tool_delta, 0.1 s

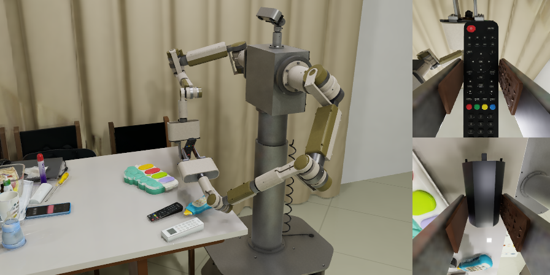R -102 773 1868, 3 100 -9, 94 0 34, 37. L -75 671 1673, -33 -31 89, -94 2 -35, 40. Camera 871, 0 34 94, 100 0 0

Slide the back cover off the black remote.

R525508546500509500497 L500498502501500500460
